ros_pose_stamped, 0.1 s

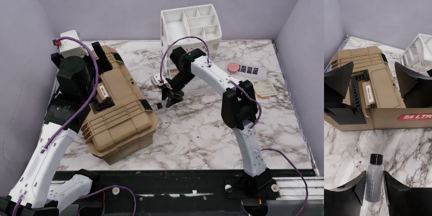R 346 17 90, -35 66 -66, 89 46 -1, 35. L 343 264 384, 98 16 -8, 17 -97 18, 87. Camera -165 41 952, 49 -1 -87, -2 -100 0
right_pose: {position: {x: 0.3456, y: 0.0171, z: 0.0904}, orientation: {x: -0.476, y: -0.777, z: -0.208, w: 0.355}}
right_gripper: {position: 0.0346}
left_pose: {position: {x: 0.3434, y: 0.2640, z: 0.3843}, orientation: {x: 0.725, y: 0.126, z: 0.677, w: 0.010}}
left_gripper: {position: 0.0870}

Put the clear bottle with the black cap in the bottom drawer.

right_pose: {position: {x: 0.3655, y: -0.0077, z: 0.1180}, orientation: {x: -0.540, y: -0.753, z: -0.241, w: 0.289}}
right_gripper: {position: 0.0000}
left_pose: {position: {x: 0.3434, y: 0.2642, z: 0.3844}, orientation: {x: 0.725, y: 0.126, z: 0.677, w: 0.010}}
